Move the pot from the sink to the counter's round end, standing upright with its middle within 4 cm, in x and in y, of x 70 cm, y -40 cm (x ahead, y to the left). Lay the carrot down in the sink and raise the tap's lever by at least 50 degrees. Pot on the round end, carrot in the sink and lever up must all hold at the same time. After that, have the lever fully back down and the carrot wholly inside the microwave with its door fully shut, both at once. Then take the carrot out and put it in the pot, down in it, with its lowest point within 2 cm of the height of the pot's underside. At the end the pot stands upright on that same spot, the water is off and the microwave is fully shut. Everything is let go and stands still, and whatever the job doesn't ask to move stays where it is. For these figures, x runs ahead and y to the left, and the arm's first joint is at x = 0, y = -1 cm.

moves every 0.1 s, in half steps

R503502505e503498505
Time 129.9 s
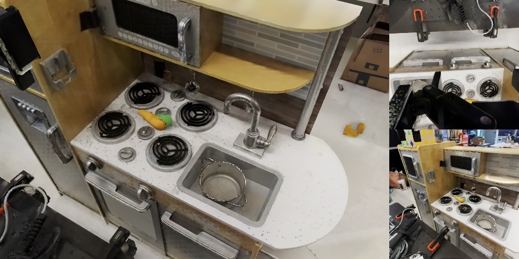C549 R436569327497600499413498550088e380483224

R510506516502502502500e510494516
R523512534503502505500e520488536
R539520557507506505500e534482562
R558530580509508510500e550476589
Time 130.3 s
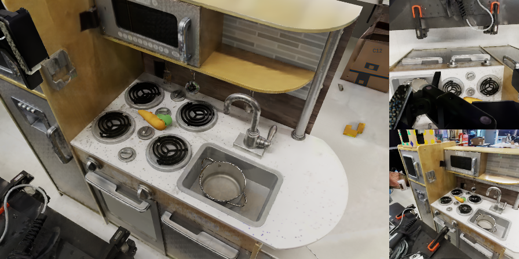C549 R438571330496600500414497551088e382482228

R579544600510512512500e568476617
R599560613512514512500e585480639
R620580621512514512500e597488660
R638602622510516512500e610504672
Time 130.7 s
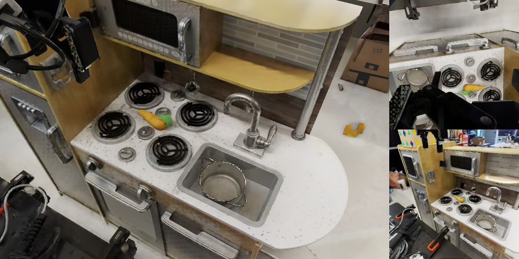C549 R450580344492599507419490557088e392479243

R655624619511518510500e620522682
R670646611509520506500e628542685
R681666596508522501500e632564682
R686684579507524497500e634586674
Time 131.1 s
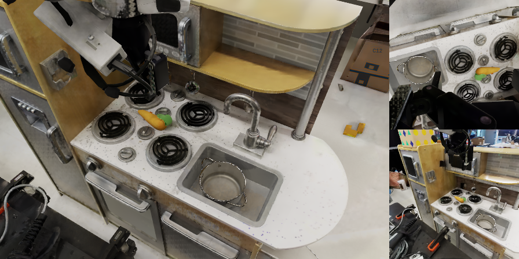C549 R473601357491599512426485566088e409484267

R685698559505524495500e631606663
R682706538503522492500e626624648
R676712517502520488500e618638633
R666710499498520486500e609646615
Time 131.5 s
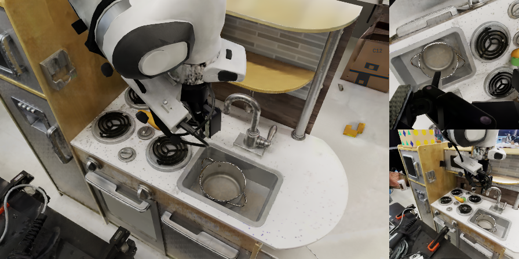C549 R497632360497599513436488576088e426499288

R653704482497518483500e598650597
R637692470497514483500e584650581
R620674463497512483500e571642562
R602650460496508485500e557630548
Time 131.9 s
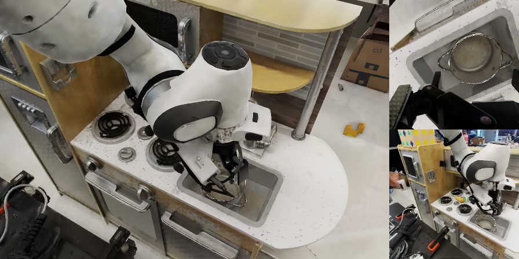C549 R514661352505599509442495582088e438519299

R585624463498506486500e545610534
R569592473500504488500e533588524
R551558486502502490500e522562516
R536526500501500492500e511536508
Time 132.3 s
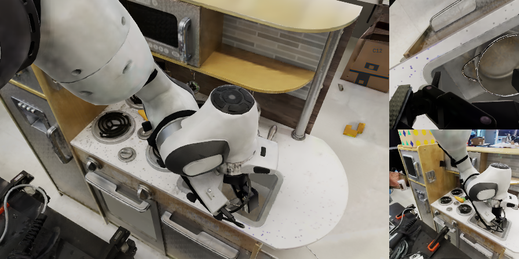C549 R521677346509599506445500584088e443531303

R527504508503498494500
R521494509
R519492507
R515494505
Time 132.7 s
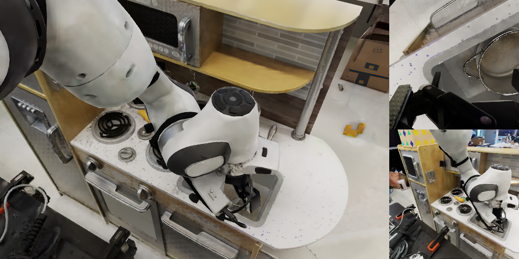C549 R523677347511599507445500584088e443533303

R514494502
R512496502
R508498501
R504500503
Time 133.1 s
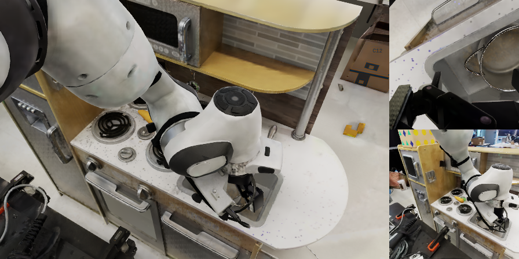C549 R524677347512599507445500583088e444533303

hold
hold
hold
hold
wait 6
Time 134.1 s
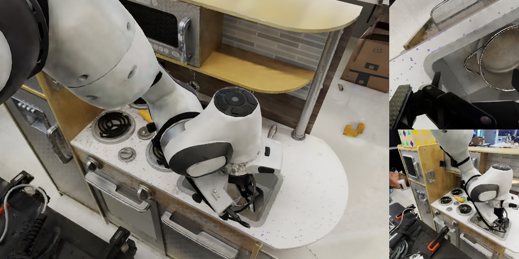C549 R524677347512599508444500583088e444534303

R507514509500500500460
R511530518500498500460
R516548525500498500461
R519562530500496502471
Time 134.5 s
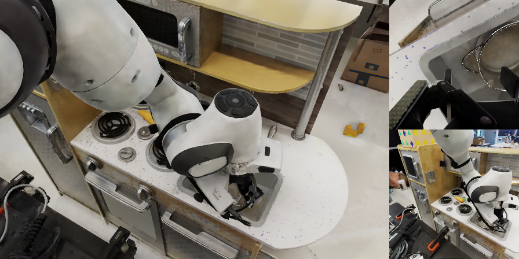C549 R525680349512599508443500582060e444537304

R517574523500498502481
R515580519500500502491
R513576510
R511568506
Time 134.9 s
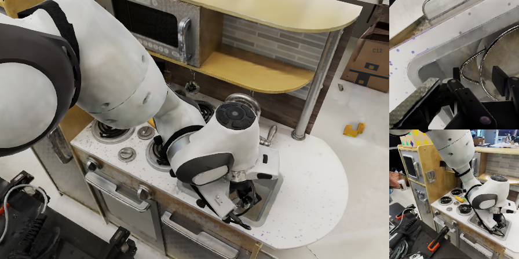C549 R526691351512599508442500581046e446547306

R511550506
R509534506
R509516506
R507506505
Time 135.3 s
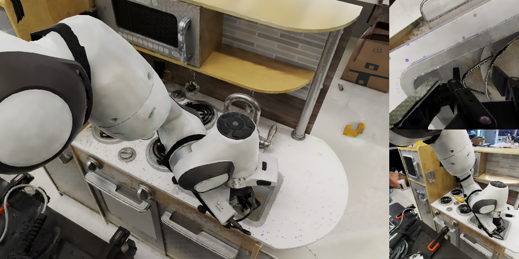C549 R527696352512599508442501581046e447553306

R505500505500504500460
R504498503500504502460
R502500500500504502460
R500502498500502502467
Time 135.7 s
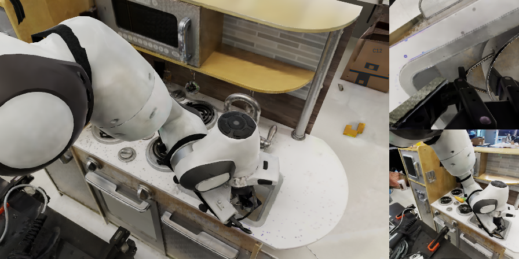C549 R528696352512599508443500582033e447554306

R498502498500502502467
R496502497500500502467
hold
R496500497
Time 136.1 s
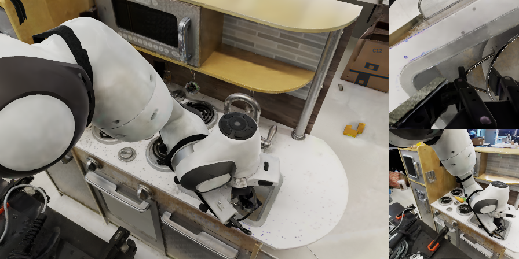C549 R528696352512599509443499582033e448553305

hold
R496500499
R496466499
R496434497
R496386497
R495344495
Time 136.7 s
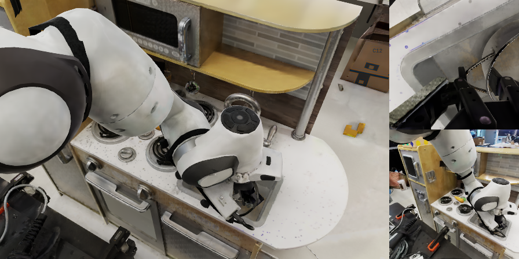C549 R529691354512599510443499582033e447550305

R490364488
R483402481
R478446476
R480478476494500499490
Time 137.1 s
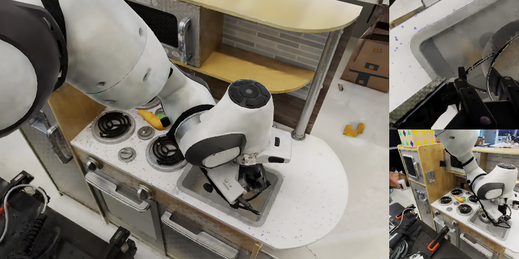C549 R529677355510599511443497582033e446539304

R483490479494500499490
R488488484494500497490
R494484489
R499482496
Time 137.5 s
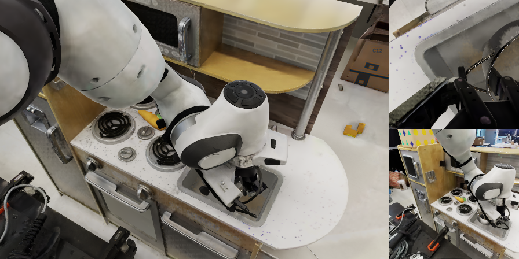C549 R527677352510599508443500582033e445537304

R500486498
R502492498
hold
R504504501
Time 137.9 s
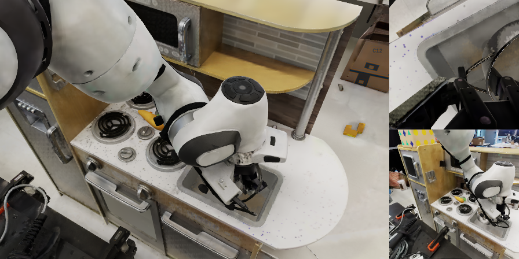C549 R527675352511599508443500582033e444535304

R504506503
R503504505
R503504505
R503504505
R503504505
R501504504
R501504504
R501504504
R501504504
R501504504
R501504504
R503504505
R504502503
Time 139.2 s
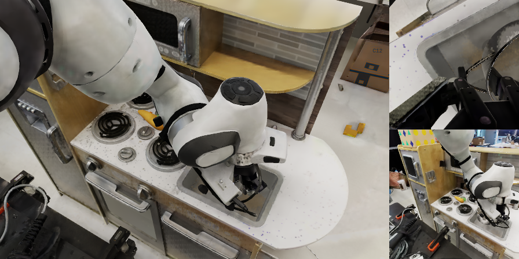C549 R527676352512599508443500582033e444536304

hold
hold
hold
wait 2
R525498482500508502490
